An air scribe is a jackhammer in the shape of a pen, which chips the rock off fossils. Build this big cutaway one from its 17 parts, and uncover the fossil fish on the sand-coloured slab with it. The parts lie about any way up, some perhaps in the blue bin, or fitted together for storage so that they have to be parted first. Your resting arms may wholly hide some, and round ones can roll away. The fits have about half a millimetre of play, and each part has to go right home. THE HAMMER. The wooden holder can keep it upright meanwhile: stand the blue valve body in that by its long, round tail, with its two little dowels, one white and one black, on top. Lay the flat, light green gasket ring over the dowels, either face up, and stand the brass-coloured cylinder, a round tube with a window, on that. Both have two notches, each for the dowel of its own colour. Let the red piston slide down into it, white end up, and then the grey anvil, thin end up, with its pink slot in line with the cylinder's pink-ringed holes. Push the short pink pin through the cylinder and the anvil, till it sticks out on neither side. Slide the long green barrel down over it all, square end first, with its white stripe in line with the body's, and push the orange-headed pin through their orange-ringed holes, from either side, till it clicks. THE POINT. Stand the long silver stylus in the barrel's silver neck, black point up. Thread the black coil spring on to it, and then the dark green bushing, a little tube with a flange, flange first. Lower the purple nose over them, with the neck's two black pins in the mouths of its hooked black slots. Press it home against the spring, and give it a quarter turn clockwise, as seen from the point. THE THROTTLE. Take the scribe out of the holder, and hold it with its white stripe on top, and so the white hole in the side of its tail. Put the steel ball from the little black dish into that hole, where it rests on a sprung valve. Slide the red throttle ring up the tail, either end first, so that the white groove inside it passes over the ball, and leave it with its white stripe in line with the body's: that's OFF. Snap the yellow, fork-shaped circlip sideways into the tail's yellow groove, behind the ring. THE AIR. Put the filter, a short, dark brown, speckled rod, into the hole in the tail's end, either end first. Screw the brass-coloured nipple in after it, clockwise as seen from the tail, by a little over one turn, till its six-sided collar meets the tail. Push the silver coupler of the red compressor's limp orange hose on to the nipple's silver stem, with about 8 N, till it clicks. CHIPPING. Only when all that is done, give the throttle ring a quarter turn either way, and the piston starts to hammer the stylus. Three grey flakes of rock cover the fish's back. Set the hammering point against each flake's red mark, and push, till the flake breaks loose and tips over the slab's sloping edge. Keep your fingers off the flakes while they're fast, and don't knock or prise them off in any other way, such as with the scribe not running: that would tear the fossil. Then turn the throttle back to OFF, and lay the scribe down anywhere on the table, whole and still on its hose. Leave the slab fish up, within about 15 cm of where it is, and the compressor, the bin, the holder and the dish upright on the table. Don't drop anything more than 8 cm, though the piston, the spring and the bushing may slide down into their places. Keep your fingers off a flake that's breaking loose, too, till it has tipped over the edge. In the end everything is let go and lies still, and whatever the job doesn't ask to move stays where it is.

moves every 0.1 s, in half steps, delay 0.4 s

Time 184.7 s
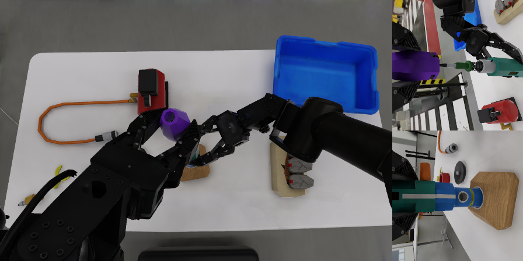C575 R489673280420550466539500408046e574589244 L491600282531566569408503539043e388557220

R500500504 L500574496
R500500504 L500576496
R500500504 L500578496
R500500504 L500562494
R500500504 L500544496
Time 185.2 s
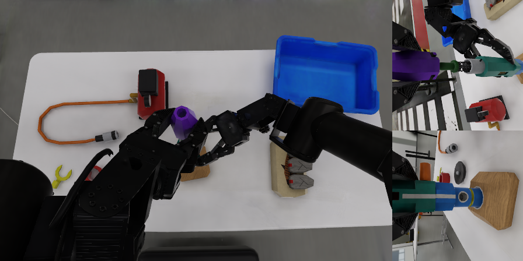C575 R489673280420550466539500408046e574589244 L492613284527570567407502536043e394557225

R500500504 L502522498
R500500504 L500512498
R500500504
R500500504
R500500504
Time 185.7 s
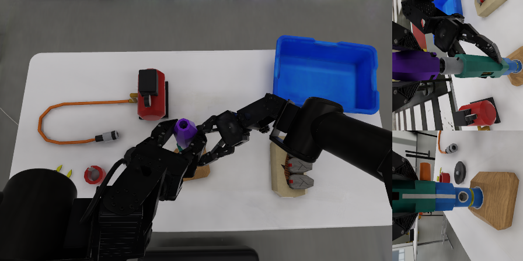C575 R489673280420550466539500408046e574589244 L492627284527570566407502536043e394563228

R500500504
R500500504
R500500504
R500500504
R500500504
R500500504
R500500504
R500500504
R500500504 L500502500
R500500504 L500506500
R500500504 L500512498
R500500504 L502516498500502502490
R500500504 L502518496
R500500504 L500516496
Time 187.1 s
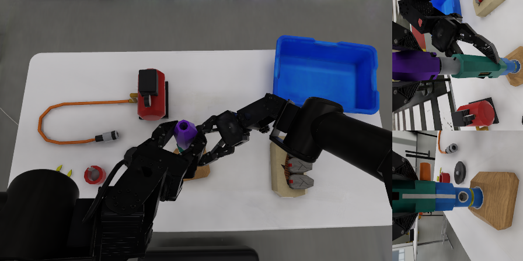C575 R489673280420550466539500408046e574589244 L492628284527570566407502536043e394564228

R500500504 L500518496
R500500504 L498524496
R500500504 L498520496
R500500504 L500512498
R500500504 L500512498
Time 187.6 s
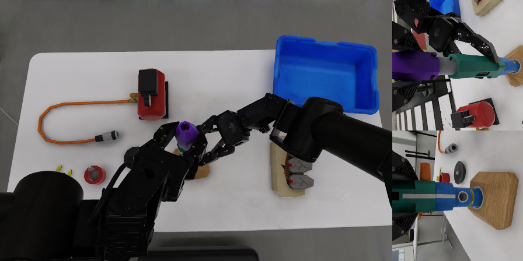C575 R489673280420550466539500408046e574589244 L492630284527570567407501537043e394565228

R500500504 L500514498
R500500504 L500512498
R500500504 L498510498
R500500504 L498508498
R500500504 L498506496
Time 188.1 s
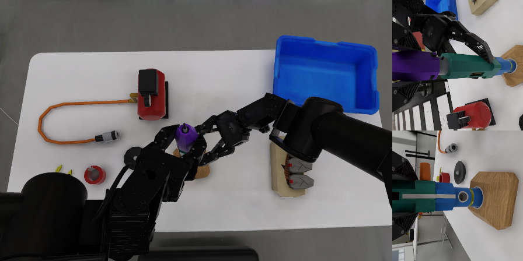C575 R489673280420550466539500408046e574589244 L492634284527570566407501537043e394567229

R500500504 L498504498
R500500504 L498504498
R500500504 L500504498
R500500504 L500504498
R500500504 L498504498
R500500504 L498504498
R500500504 L500504498
R500500504
R500500504
R500500504
R500500504
R500500504 L500508498
R500500504 L500514498
R500500504 L500518498
R500498504 L498514498
R500498504 L498514498
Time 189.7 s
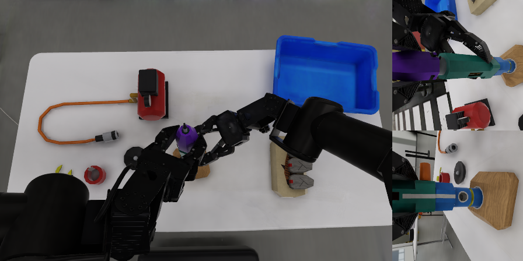C575 R489673280420550466539500408046e574589244 L492635284527570566407501537043e394568229

R500500504 L498516498
R500500504 L498514498
R500498504 L498510498
R500498504 L498508498
R500500504 L498508498
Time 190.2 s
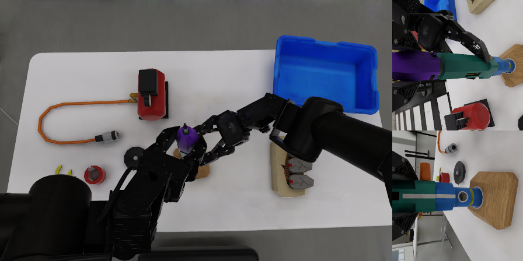C575 R489673280421551466539500408046e574589244 L492637284527570567407501537043e395569230

R500500504 L498506498
R500498504 L498506498
R500498504 L498506498
R500500504 L498504498
R500500504 L498504498
R500498504 L498504498
L498504498
L498504498
L498504498
L498504498
L500504498500508502490
L500504496500516502490
L500502496500528500490
L502502496500538500490
L502502496500540500490
L500502496500542500490
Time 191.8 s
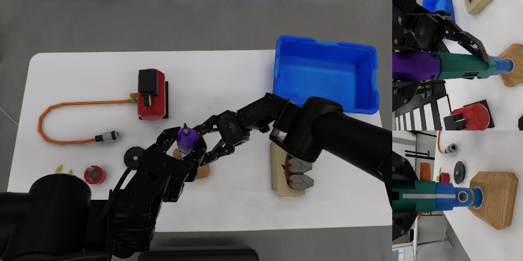C575 R489673280421550466539500408046e574589244 L492638284529570566409500540043e394569229

L500502496500540502490
L498502496500536502490
L498502496500538502490
L498502496500542502490
L498502496500542502490
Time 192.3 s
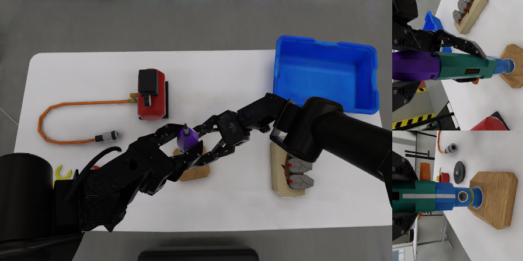C575 R489673280421550466539500408046e574589244 L493638283551569552428500569043e388567223

L498502496500540502490
L498502496500540502490
L498502496500542502490
R500500504 L498502498500542500490
R500500504 L498502498500542500490
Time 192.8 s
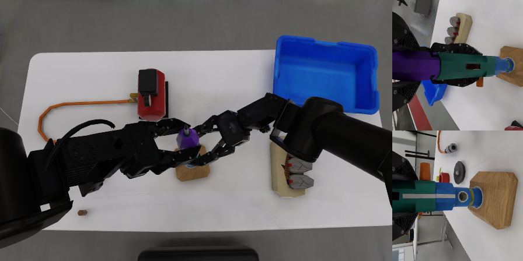C575 R489673280421550466539500408046e574589244 L494639282566569530459500591043e387566221

R500500504 L498502498500540502490e523494521
L498502498500538502490
L498502498502538502490
L498502498502540500490
L498502498500542500490
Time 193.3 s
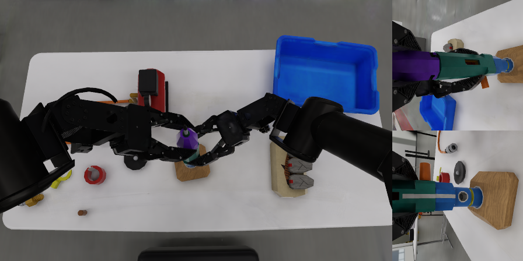C575 R489673280421550466539500408046e574589244 L494639281573569503496500600043e390566225

L498502498500542502490
L498502500502532502490
L498502500502522500490
L498502500502510500490
hold
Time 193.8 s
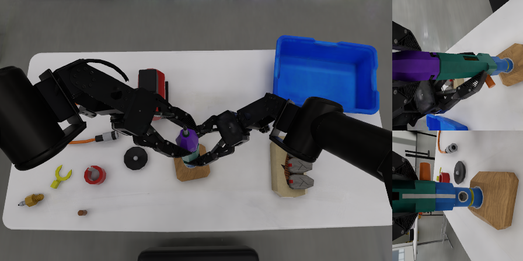C575 R489673280421550466539500408046e574589244 L494639280569569476533500594043e397568232

hold
hold
L498500500502502502514
L498500500502502502513
L500498498502502502510
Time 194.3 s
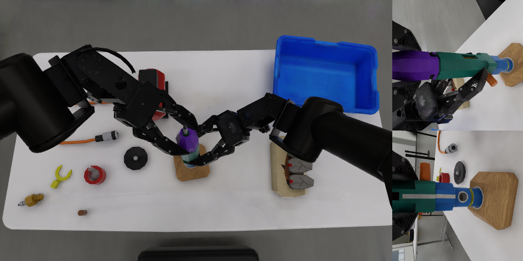C575 R489673280420550466539500408046e574589244 L494639280566568468544499590044e402570235

L502494500
L502492504
L502494504
L502496502
hold
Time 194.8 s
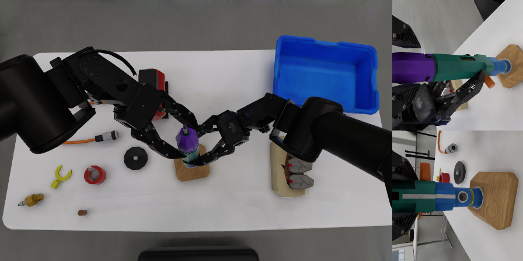C575 R489673280420550466539500408046e574589244 L493640279564569468545500590055e402570235

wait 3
R500494502 L488488505
R500490502 L477476512
R500472502 L465460522
R498452502 L459454523
R494446502 L475470516
